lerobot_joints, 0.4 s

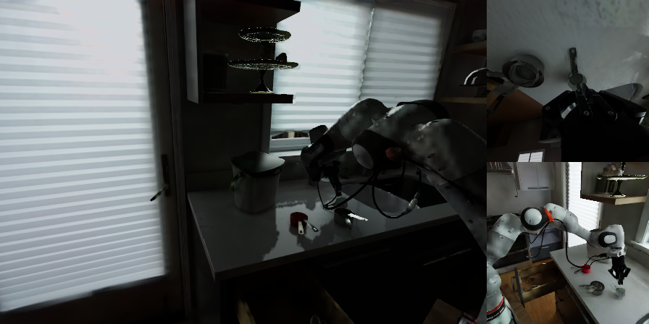R joints 7 45 -43 -85 5 120 101, 600 -384 80, -21 -36 -91, 78 -63 7, 11. Camera 54 616 537, 76 -59 -29, -61 -80 2
{"j1.pos": 7.2, "j2.pos": 45.3, "j3.pos": -42.9, "j4.pos": -84.9, "j5.pos": 4.6, "j6.pos": 120.2, "j7.pos": 100.7, "grip.pos": 13}

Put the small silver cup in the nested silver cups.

{"j1.pos": 4.7, "j2.pos": 46.8, "j3.pos": -40.9, "j4.pos": -87.0, "j5.pos": 5.0, "j6.pos": 124.5, "j7.pos": 100.3, "grip.pos": 0}
